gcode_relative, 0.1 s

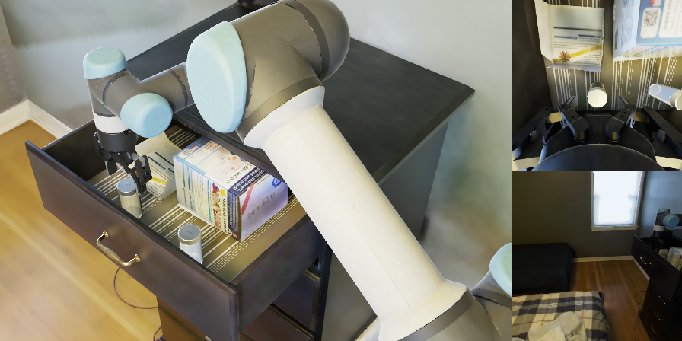R 786 31 -92, 0 0 -100, -100 -2 0, 85. Camera -62 564 818, 50 -55 -67, -74 -67 0

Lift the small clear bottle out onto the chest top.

G91 G1 X-0.1 Y0.0 Z-3.6 A0.0 B0.0 C0.0 S85.0
